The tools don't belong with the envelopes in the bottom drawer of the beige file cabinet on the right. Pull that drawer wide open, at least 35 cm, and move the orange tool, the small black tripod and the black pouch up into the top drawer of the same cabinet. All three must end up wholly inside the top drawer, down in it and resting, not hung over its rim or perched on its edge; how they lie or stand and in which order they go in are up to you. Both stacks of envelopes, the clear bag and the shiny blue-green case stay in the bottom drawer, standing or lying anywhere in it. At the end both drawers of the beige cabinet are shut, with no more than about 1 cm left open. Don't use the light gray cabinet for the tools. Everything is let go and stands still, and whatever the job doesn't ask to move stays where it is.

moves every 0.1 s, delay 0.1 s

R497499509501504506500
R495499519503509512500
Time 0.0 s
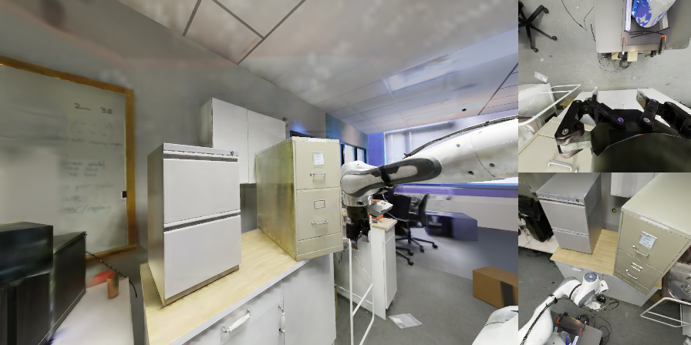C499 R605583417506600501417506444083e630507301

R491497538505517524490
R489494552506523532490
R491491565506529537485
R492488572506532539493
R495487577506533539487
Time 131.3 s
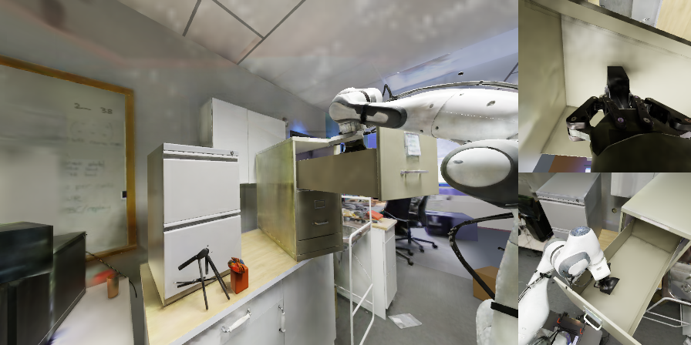C499 R615504431526595516443502582036e618503328

R490504500499498503490
R494503500
R497501501
hold
hold
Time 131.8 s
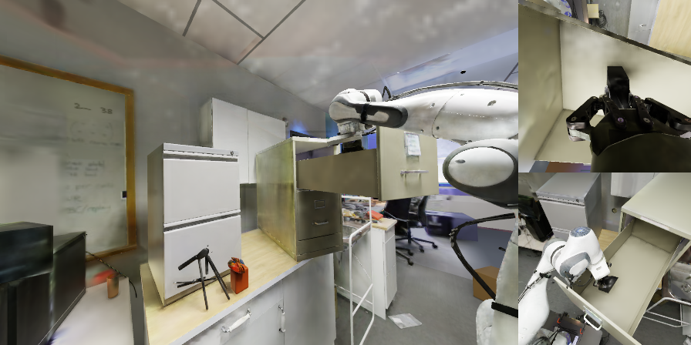C499 R612506431523596516441501581036e618503328

hold
hold
hold
hold
hold
R500500500500500500527
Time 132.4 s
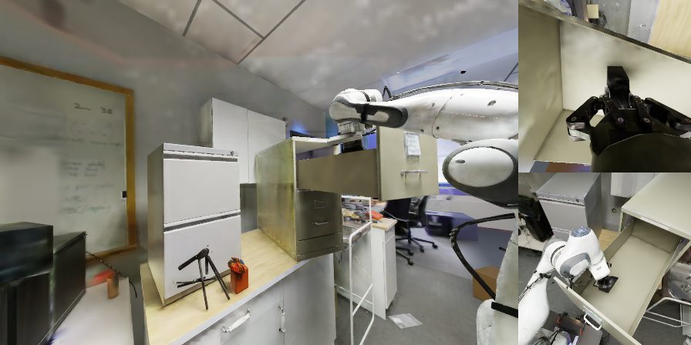C499 R613506431523596515441501581036e618503328

R500500500500500500527
R500500500500500500527
R500500500500500500520
R500500500500500500511
hold
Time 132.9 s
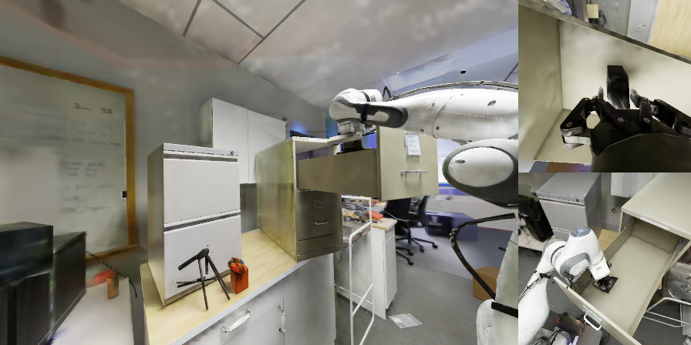C499 R612506431523596516441501581062e618503328

hold
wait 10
R498489498
R496477497502500500500
R487455497509498499500
R478438498515496498500
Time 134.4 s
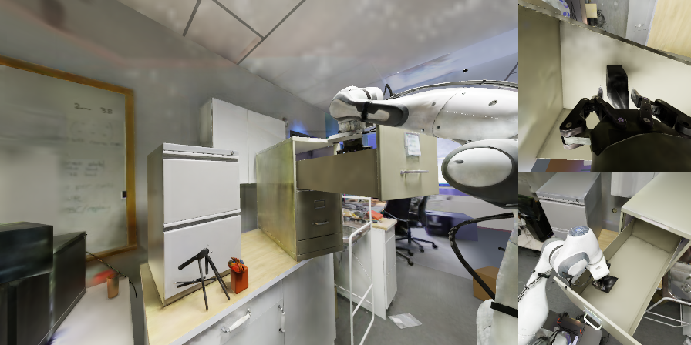C499 R612502431522596518441498581063e618503328

R463430502520492499500
R454428507523489500500
R442436513523485502500
R434445517522482503500
R426464518516481504500
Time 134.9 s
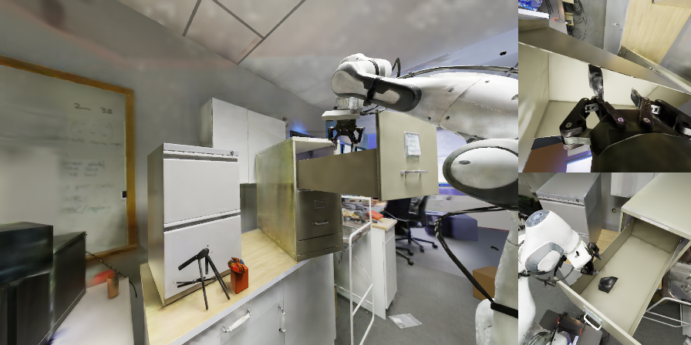C499 R593476432510587548430472566063e615503328

R419480517511480506500
R418505514502482508500
R419524512495484509500
R425543510488487508500
R429554508485490507500
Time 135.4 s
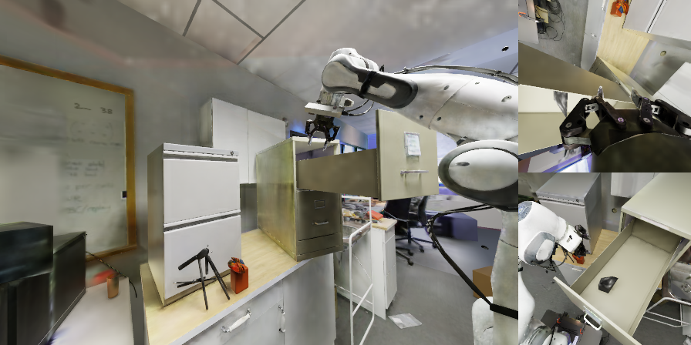C499 R565475435490584553422461548063e611504330

R435562506483493505506
R438566504482495504506
R442569502481497503507
R443570501482498501500
R445572500483499499505
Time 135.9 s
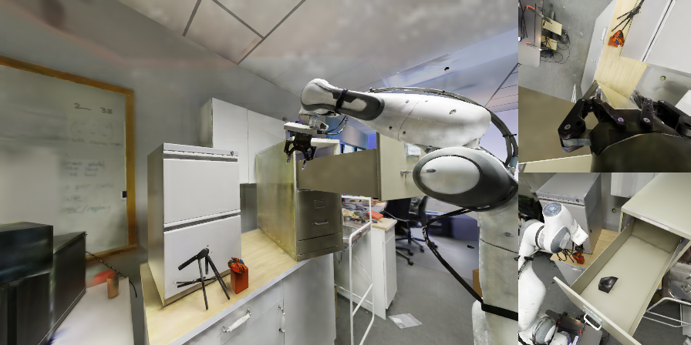C499 R539501437480594528419468550072e604505337

R446573500484500498500
R446574499486501496505
R447574499487501495500
R449575500490502493500
R450575501492503492500
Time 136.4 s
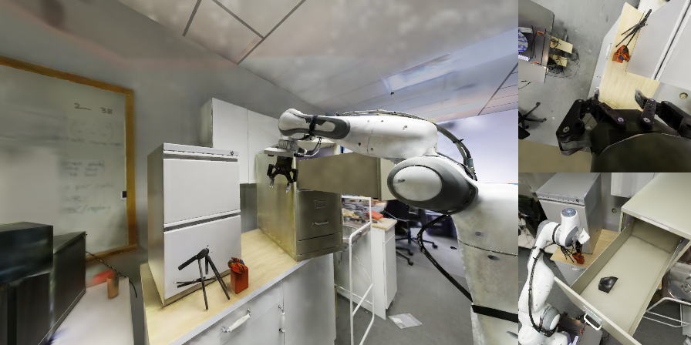C499 R522526438483598511418480554078e596509344

R451576503494504491500
R453576504496505490500
R456577507497506490506
R459578510499506490506
R462578514498507491505
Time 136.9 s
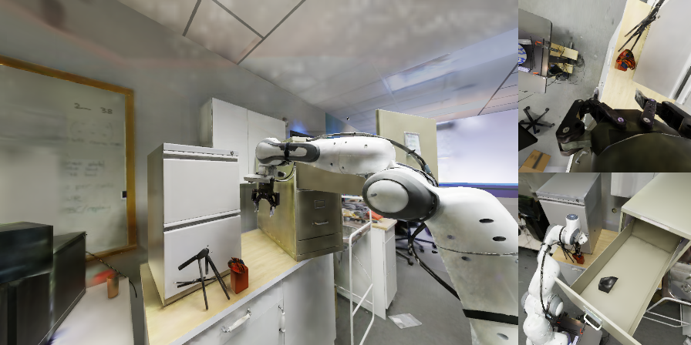C499 R502557439493600502420493560084e584516352

R464579516498507493500
R466578518495509498500
R465576518492510502500
R468568515489510507500
R471559515487511511500
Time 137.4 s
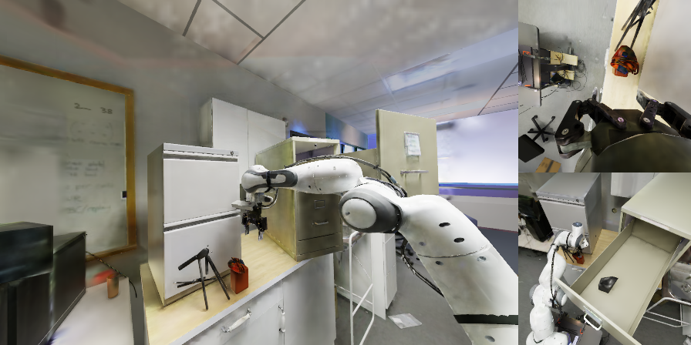C499 R491585444495600495427500568084e575524359

R477544512489509511500
R481532508490508510500
R485517502494505506500
R488506498497502503500
R490500495
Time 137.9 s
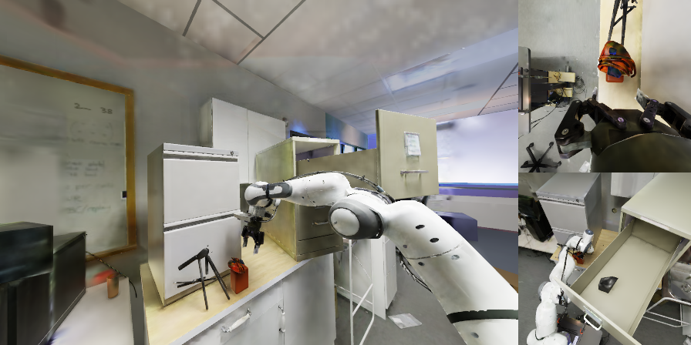C499 R485601450481597483435501576084e573532367

R490498494
R492499495
R493501495
R495502496
R497502498
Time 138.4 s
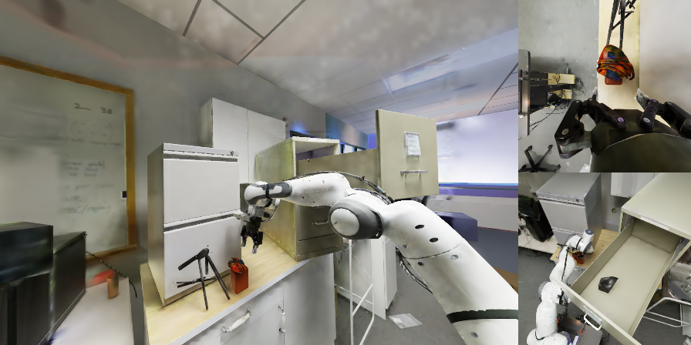C499 R483600449480596482435500576084e573532367

R498502499
hold
hold
R503500500
R504500500
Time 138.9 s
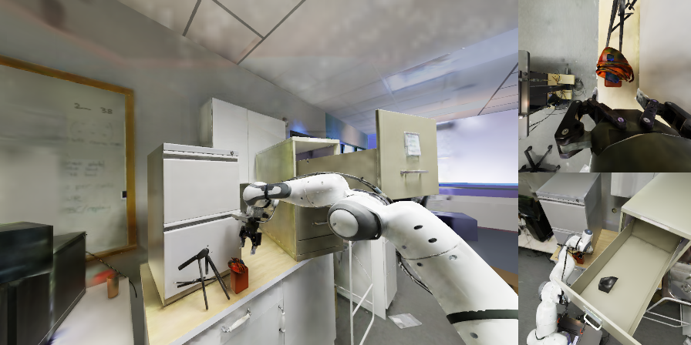C499 R482601448480596482435500576084e573532367

R504500500
R503500500
R503500499
R502500499
hold
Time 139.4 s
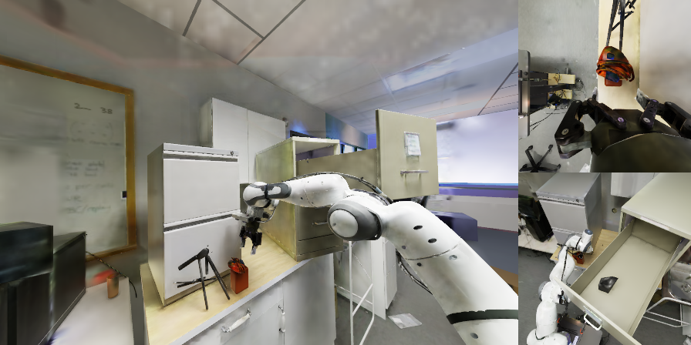C499 R483601448480596482435501576084e572533367

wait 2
R499506499500499499500
R497513498500498499500
R495524496
R493533496501497500500
R491539496
R491542496
